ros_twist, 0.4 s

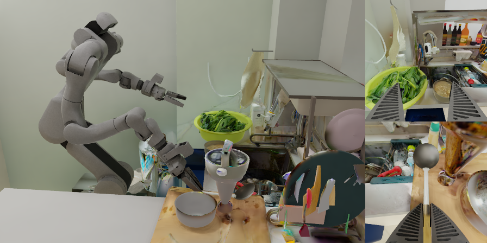R 467 -289 57, 64 -7 -76, -10 -99 0, 17. L 345 258 276, 94 -1 -35, -2 -100 -2, 119. Camera 519 -1485 796, -10 93 -34, 99 10 0

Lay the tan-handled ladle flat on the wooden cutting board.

right_twist: {linear: {x: 0.004, y: -0.004, z: -0.016}, angular: {x: 0.00, y: 0.00, z: 0.00}}
right_gripper: {position: 0.002}
left_twist: {linear: {x: 0.000, y: 0.000, z: 0.000}, angular: {x: 0.00, y: 0.00, z: 0.00}}
left_gripper: {position: 0.119}
